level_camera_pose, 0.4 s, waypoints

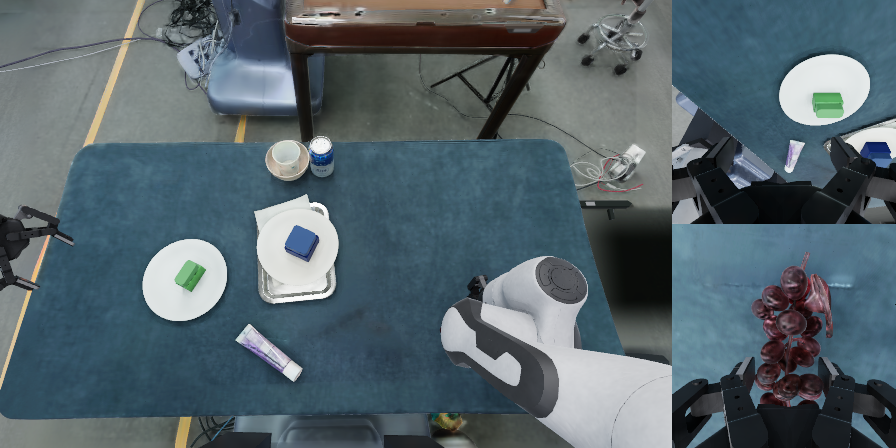R 309 809 121, 0 100 1, 19 1 -98, 55. L -531 643 190, 45 86 -22, 44 0 90, 85. Camera 884, 0 92 39, 100 0 0
R577702280500600501519501402055 L367661297545586478544500590085

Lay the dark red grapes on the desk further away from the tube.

R607703290500600500512500401015 L367661297545586478543500590085
